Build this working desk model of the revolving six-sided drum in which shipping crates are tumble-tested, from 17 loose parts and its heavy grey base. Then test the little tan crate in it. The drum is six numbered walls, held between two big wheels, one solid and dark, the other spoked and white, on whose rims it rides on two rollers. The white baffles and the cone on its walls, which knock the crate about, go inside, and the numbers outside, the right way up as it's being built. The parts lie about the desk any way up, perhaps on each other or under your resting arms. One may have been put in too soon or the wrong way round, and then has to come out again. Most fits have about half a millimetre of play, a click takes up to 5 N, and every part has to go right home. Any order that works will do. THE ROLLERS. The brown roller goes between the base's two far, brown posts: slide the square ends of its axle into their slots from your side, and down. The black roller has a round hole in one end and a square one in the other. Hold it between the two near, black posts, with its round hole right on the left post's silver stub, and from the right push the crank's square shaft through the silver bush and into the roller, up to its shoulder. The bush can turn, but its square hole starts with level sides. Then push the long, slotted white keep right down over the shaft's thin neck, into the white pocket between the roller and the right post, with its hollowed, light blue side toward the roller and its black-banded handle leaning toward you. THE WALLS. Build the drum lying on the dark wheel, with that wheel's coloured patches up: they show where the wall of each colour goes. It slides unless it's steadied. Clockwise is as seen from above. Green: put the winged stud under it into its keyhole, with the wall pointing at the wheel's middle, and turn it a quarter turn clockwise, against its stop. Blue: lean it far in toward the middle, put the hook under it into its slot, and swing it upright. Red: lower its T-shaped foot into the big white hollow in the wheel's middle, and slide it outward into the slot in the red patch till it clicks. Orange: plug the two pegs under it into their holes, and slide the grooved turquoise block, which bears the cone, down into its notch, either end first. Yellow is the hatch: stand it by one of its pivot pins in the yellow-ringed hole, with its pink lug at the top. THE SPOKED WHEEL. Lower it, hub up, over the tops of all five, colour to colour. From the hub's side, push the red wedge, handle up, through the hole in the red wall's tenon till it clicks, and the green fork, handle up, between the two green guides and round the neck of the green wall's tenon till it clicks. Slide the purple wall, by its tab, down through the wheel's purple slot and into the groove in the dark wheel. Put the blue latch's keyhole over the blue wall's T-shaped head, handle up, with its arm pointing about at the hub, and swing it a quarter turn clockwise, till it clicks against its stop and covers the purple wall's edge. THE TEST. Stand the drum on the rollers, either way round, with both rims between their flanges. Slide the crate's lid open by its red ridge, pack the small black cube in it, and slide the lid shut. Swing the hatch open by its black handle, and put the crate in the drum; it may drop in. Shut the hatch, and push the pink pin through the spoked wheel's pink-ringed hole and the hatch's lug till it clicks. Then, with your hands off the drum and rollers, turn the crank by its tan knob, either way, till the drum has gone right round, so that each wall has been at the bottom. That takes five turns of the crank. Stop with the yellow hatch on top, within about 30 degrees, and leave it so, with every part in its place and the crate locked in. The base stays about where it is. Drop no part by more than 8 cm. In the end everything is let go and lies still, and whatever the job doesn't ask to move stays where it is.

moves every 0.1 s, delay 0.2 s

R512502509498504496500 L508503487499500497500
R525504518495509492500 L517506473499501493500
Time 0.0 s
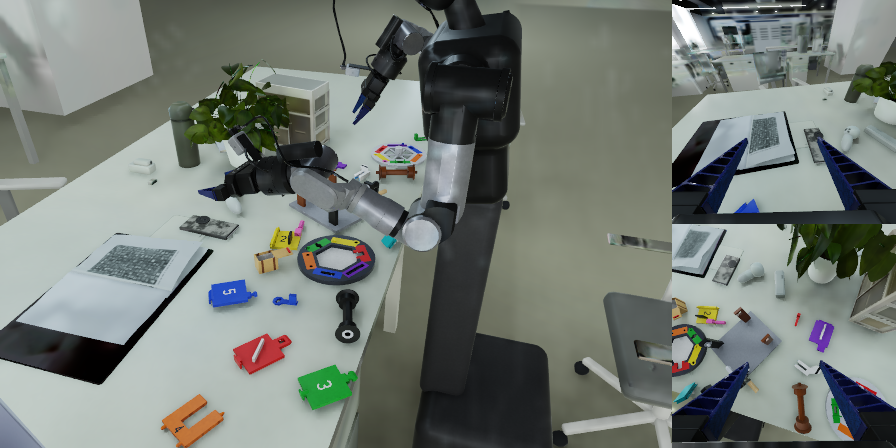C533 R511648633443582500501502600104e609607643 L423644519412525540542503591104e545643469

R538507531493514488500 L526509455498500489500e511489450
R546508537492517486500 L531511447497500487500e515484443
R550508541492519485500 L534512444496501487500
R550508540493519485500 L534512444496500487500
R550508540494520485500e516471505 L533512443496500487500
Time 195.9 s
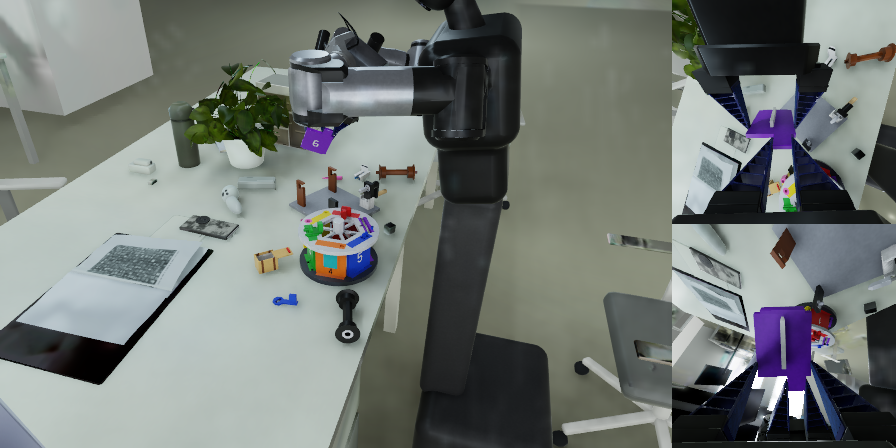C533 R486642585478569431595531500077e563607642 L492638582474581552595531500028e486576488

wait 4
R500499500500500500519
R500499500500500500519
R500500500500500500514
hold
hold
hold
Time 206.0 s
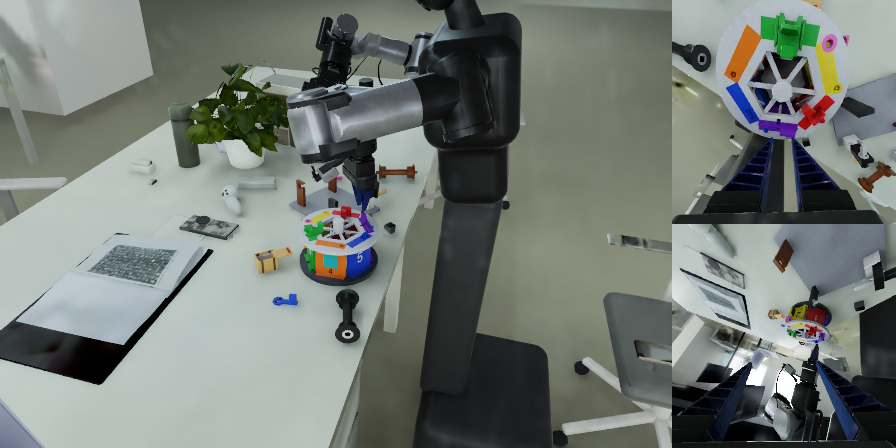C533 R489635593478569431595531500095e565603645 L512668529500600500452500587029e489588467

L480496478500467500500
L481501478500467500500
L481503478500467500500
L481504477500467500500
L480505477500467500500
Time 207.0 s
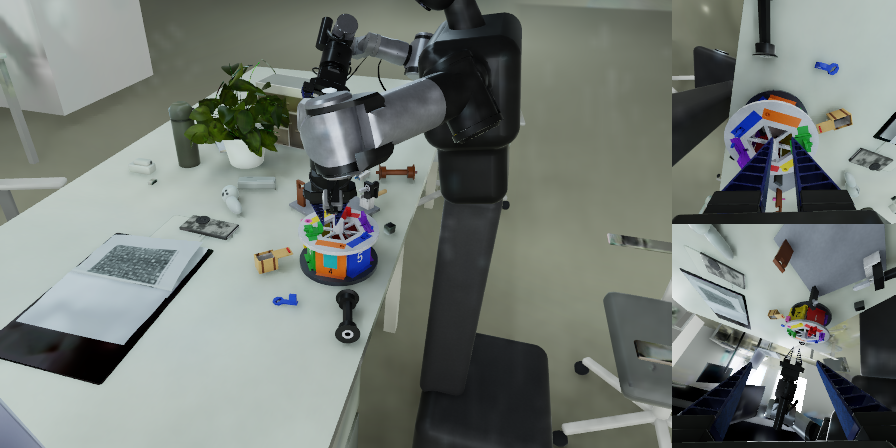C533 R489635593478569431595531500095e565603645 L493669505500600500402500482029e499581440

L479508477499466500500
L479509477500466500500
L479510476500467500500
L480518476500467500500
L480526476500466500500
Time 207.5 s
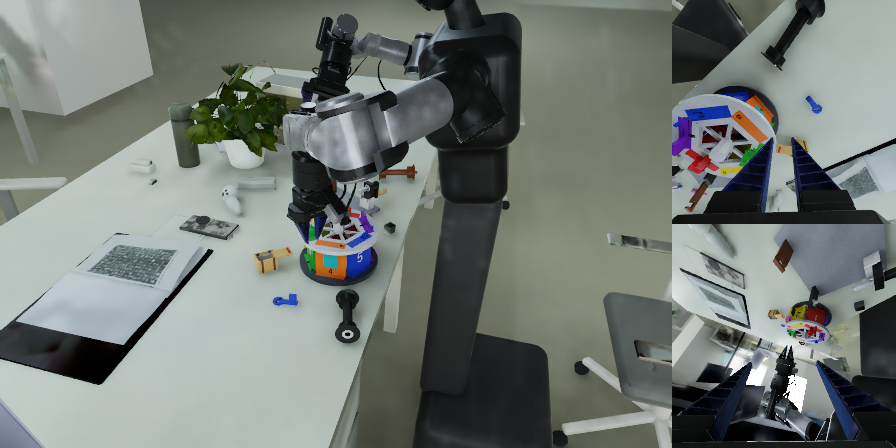C533 R489635593478569431595531500095e565603645 L482674493501600500430501428029e504581434

L481542476499467500500
L482555477499469500500e504536503
L490543483499478499500e505531503
L493525489500486499500
L494509497500495501500
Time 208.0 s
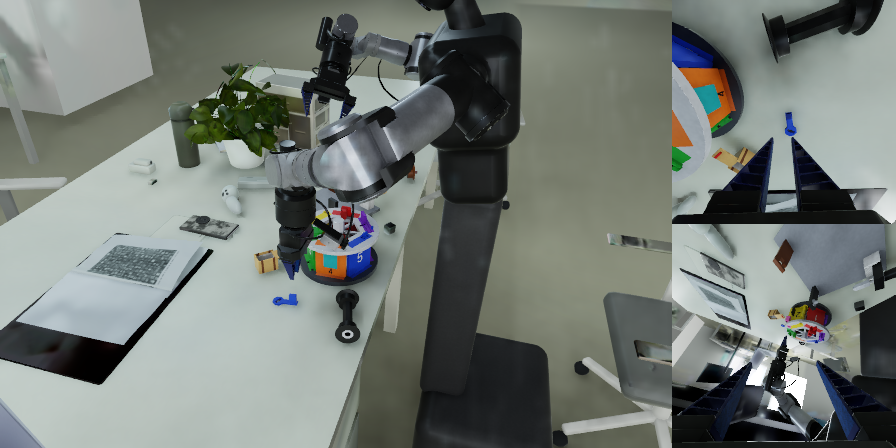C533 R489635593478569431595531500095e565603645 L474694483501600499478500403029e506589434

L498503498
hold
hold
hold
L502511500
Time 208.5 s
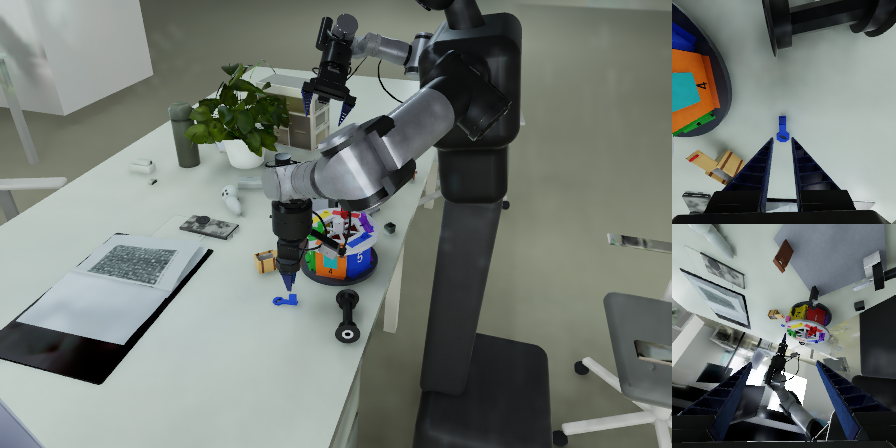C533 R489635593478569431595531500095e565603645 L472696482500600500482500402029e507593435

L502523500501501499500
L503526499
L500521497
L500512498
L499504498499500500471e503508501
L499501500500500500471e503506500
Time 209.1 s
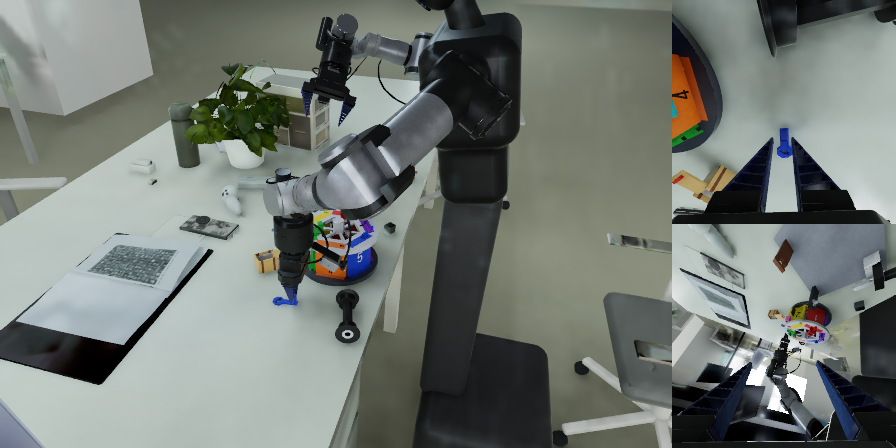C533 R489635593478569431595531500095e565603645 L473706482501600501481501402029e507598436

L499500501500499500485
L499500500500499500491
L499500500500500500491
L499500500500500500491
L499485500
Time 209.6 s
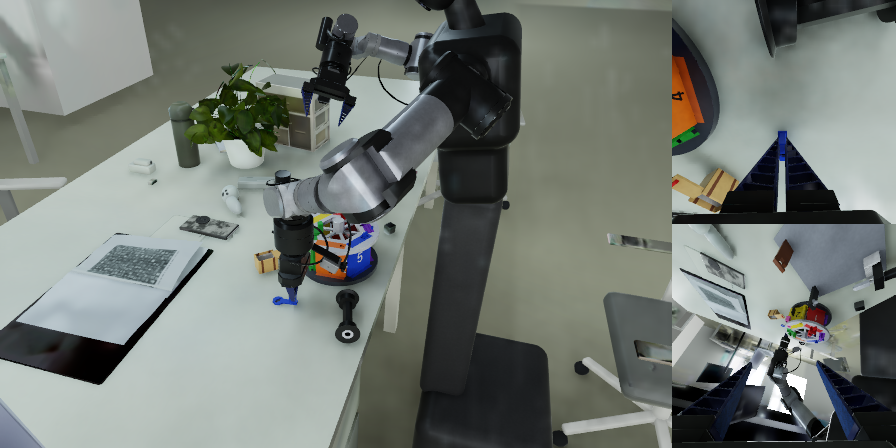C533 R489635593478569431595531500095e565603645 L473706482502600500481500402010e508599436

L499470500
L496476501
L498491502
hold
hold
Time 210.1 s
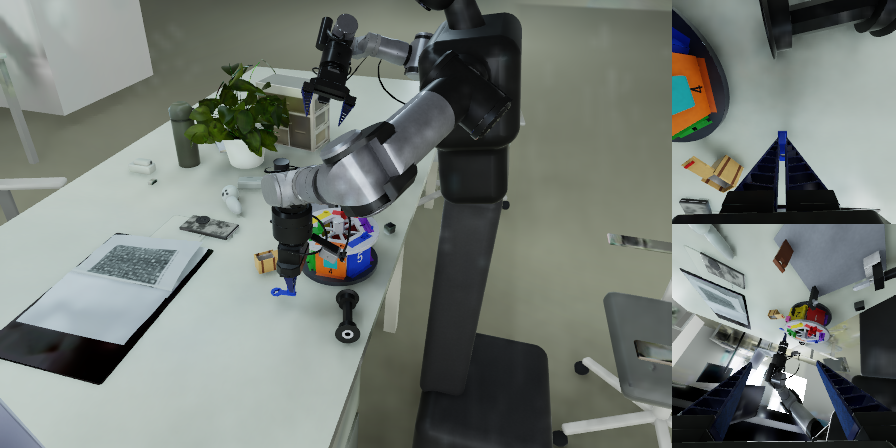C533 R489635593478569431595531500095e565603645 L473699482502600500482500402010e507594434

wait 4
L503489504500509500491
L506479507500518500491
L509467511501526501491
L512460513501532501491
L512456515501534501491
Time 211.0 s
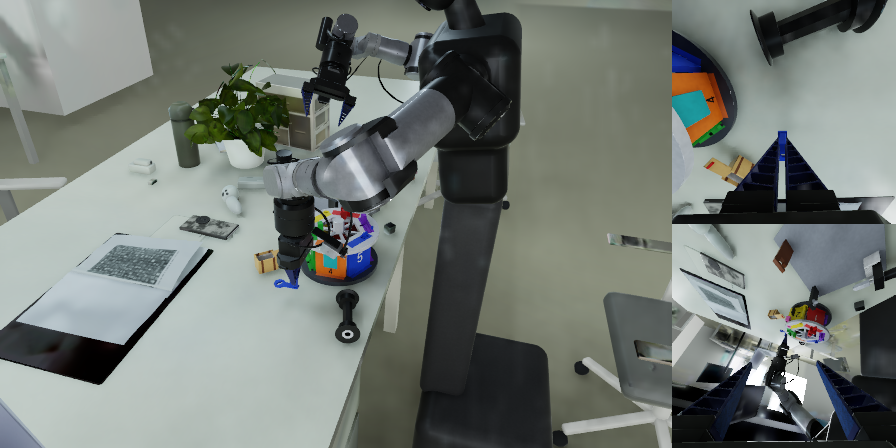C533 R489635593478569431595531500095e565603645 L476691484502600500459500409010e507590433

L512456516501534500491
L511464515501534500491
L511473515501534501491
L512483514500534501491
L512489515500534501491
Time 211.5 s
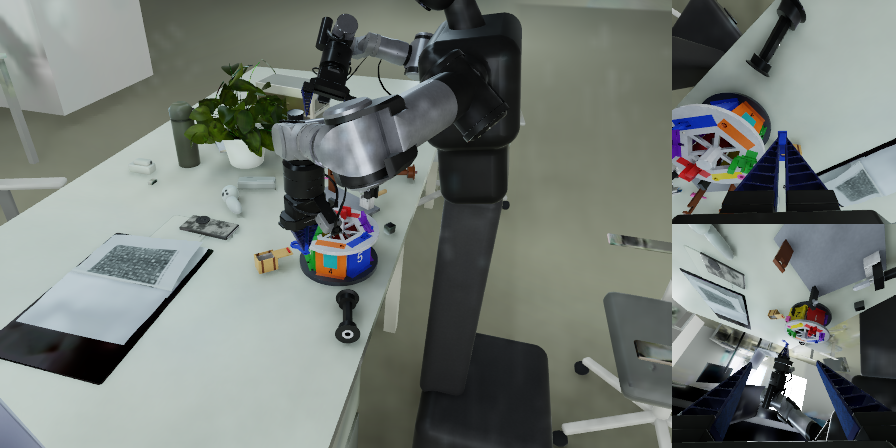C533 R489635593478569431595531500095e565603645 L482672491502600500413501450010e506580432

L513493515501534500491
L514494514501534500491
L514495514500534500491
L514495514500534500491
L513495514500534500491
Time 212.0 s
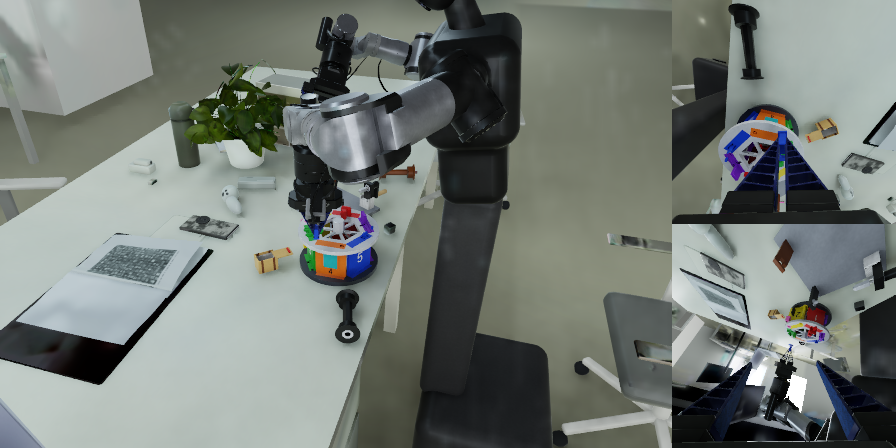C533 R489635593478569431595531500095e565603645 L488667498500600500401500512010e504579434

L513496514500534500491
L514496515501534500491
L514497514501534500491
L514500514500534500491
L514503514500534500491
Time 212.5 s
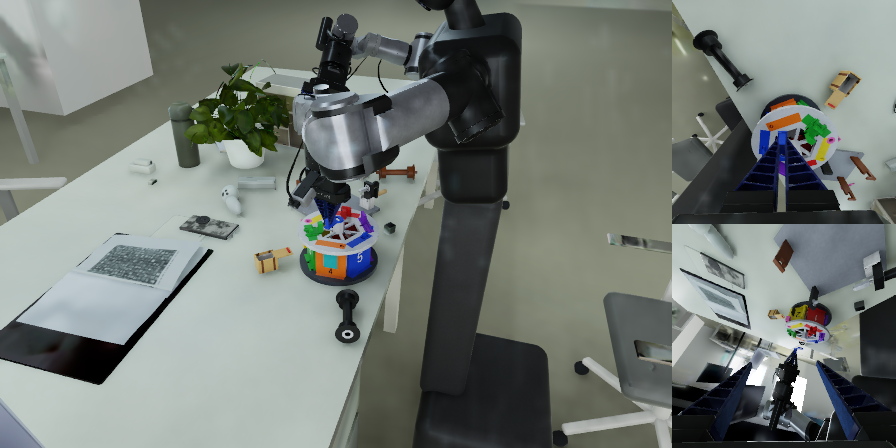C533 R489635593478569431595531500095e565603645 L495665505500600500427500568010e500581440

L513505514500534500491
L513506513500534501491
L513508514500534501491
L514510513500534500491
L514512513500534500491
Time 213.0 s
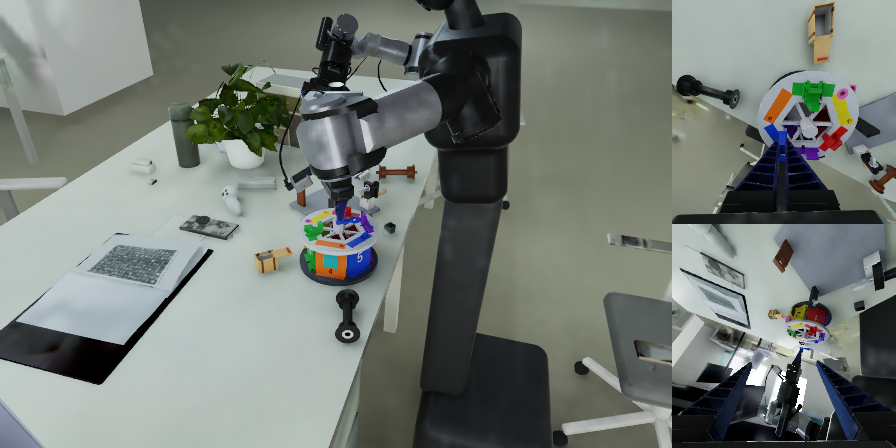C533 R489635593478569431595531500095e565603645 L501667512499600501482499598010e495585448

L513513513499534500491
L509512509499523500491
L504510505500512500491e499511508
L502506502500505500491e501508502
L502502501
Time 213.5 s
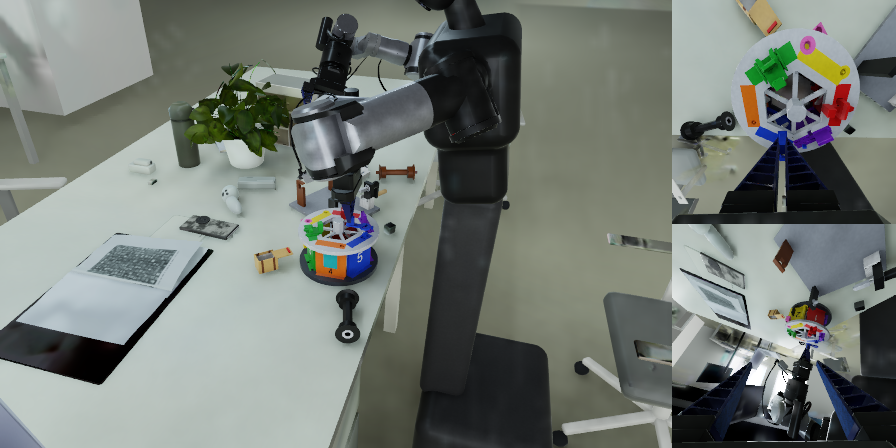C533 R489635593478569431595531500095e565603645 L506673518499600501530500596010e492590456

hold
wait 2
L500504501
L500507501
L500509500
L501509500
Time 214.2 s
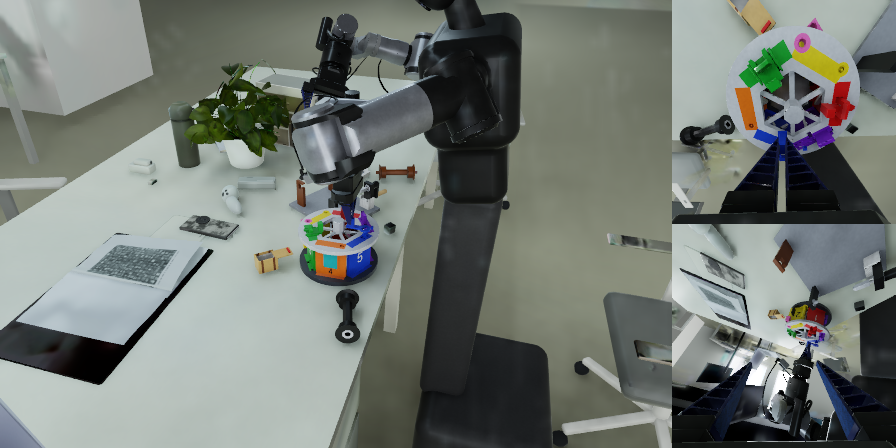C533 R489635593478569431595531500095e565603645 L506674518499600501530500595010e492592456

L501505500
L501505499
L500507499
L501506499
L501506500
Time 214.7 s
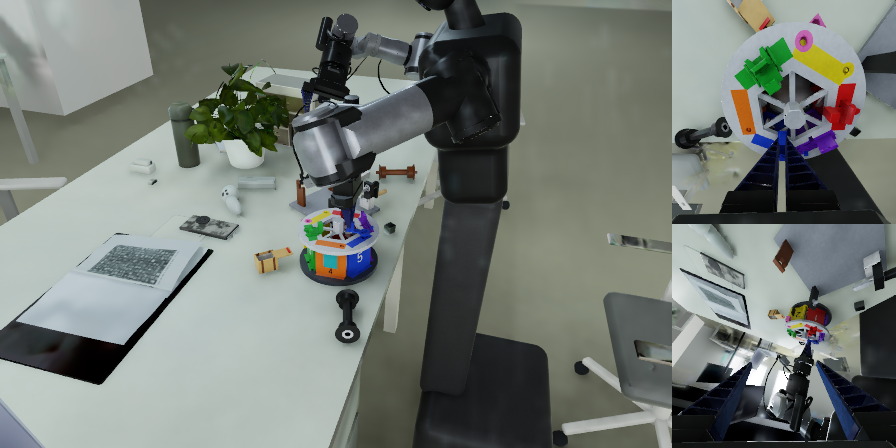C533 R489635593478569431595531500095e565603645 L506677518499600501530500595010e493593456

L500507500
L501505500
L501502499
hold
hold
